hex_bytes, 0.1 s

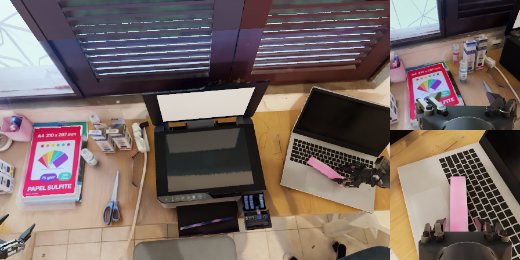R 560 1160 335, -37 88 29, 63 1 78, 58. L -513 919 125, 26 58 77, 95 -1 -31, 89. Camera 1203, 0 91 41, 100 0 0

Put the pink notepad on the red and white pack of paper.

7F0800815800800800594800800800800800800000
